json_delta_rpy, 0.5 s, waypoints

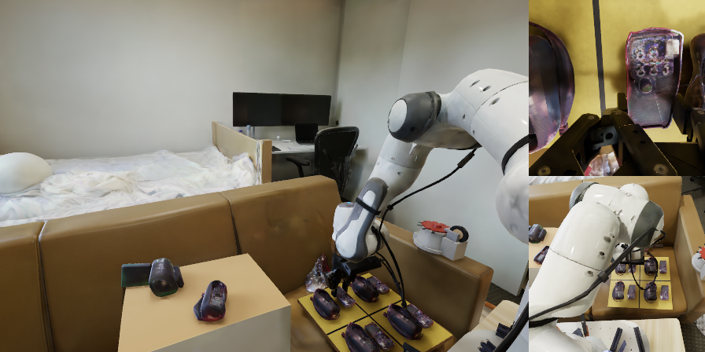R 517 -191 107, 0 2 -100, 17 99 2, 43. Camera 1 467 776, 81 -52 -28, -54 -84 0

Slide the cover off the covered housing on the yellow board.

{"arm": {"position": {"x": 10.8, "y": -3.9, "z": -19.9}, "rotation": {"roll": -1.1, "pitch": -1.6, "yaw": -0.6}, "grip": 0.02}}
